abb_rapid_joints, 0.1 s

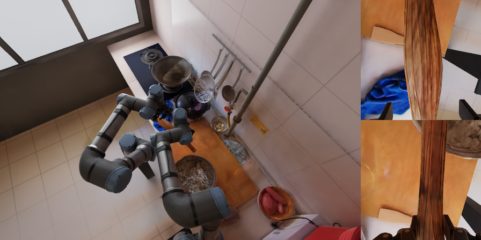R joints -18 -113 -86 -71 90 149, 320 214 231, 0 0 -100, -97 -22 0, 36. L joints -52 -53 -130 -86 90 113, 270 390 278, -1 0 -100, -97 -25 1, 85. Camera 58 -215 1419, 25 40 -88, 85 -52 0
T_ROB_R: MoveAbsJ [-17.7,-112.5,-85.9,-71.5,90.0,149.2], vmax, fine, tool0;
T_ROB_R: g_MoveTo 36.3;
T_ROB_L: MoveAbsJ [-52.4,-53.5,-130.2,-86.3,90.2,112.8], vmax, fine, tool0;
T_ROB_L: g_MoveTo 84.7;

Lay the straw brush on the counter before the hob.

T_ROB_R: g_MoveTo 0.3;
T_ROB_L: MoveAbsJ [-52.4,-53.8,-132.8,-83.4,90.2,113.4], vmax, fine, tool0;
T_ROB_L: g_MoveTo 85.0;
